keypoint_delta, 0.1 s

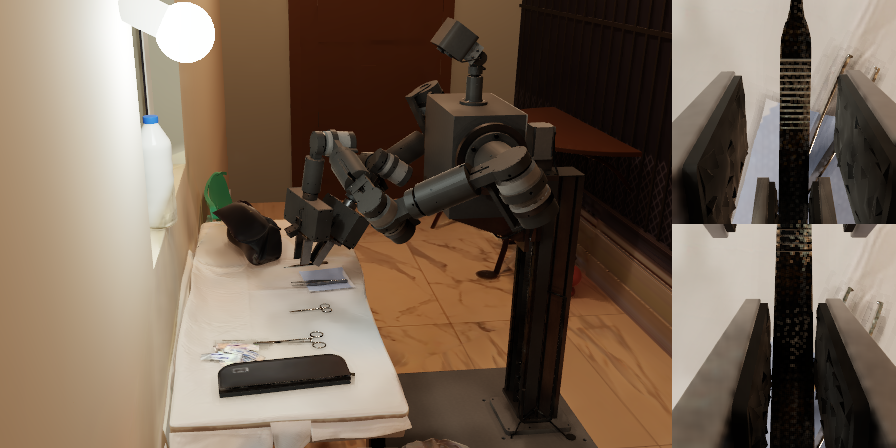R -51 743 1772, -53 82 -22, -52 -11 85, 11. L -86 726 1748, -14 99 3, -52 -10 85, 24. Camera 833, 0 34 94, 100 0 0

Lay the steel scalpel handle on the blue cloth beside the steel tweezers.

R500500500495499509506501490 L500496500498499506502500498
